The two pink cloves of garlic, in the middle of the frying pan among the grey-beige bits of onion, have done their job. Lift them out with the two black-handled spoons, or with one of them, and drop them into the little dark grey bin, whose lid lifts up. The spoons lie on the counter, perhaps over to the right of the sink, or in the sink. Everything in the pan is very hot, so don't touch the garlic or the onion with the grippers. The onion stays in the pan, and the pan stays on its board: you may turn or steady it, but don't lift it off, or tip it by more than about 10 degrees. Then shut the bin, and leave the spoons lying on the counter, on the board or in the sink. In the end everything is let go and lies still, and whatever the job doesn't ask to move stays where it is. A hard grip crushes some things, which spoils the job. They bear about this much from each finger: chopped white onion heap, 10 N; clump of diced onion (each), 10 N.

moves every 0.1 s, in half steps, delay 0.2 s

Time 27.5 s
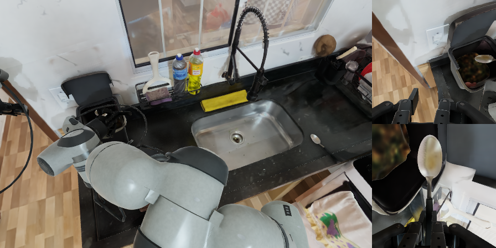C554 R427676391529540587485412545013e498598276 L361639361495586551600503504033e413569220

hold
hold
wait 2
R517500493496506502490
R531502488494512505490
R560504475485520513490
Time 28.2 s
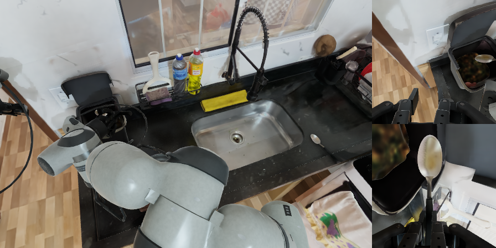C554 R428676391530540587486412545013e499597276 L361639361495586551600503504033e413569220

R579506466478526518490
R595504462474532520490 L509500511499506508500
R593502461472532520490 L518500524499514514500
R592504457472534520490 L540500549498524526500
R590502457474532522490 L551500564497534536500
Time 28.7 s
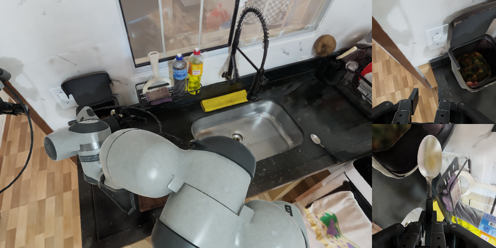C554 R447676384541558570510420559013e509587277 L362639362494586551600507500033e413569221

R587504461474532522490 L562500575499538542500
R585512461474532524490 L560500575498538544500
R581526464478530524490 L554498575496538544500
R579538466482528525490 L558498577496538544500
R575558468486526527490 L560496579496538544500
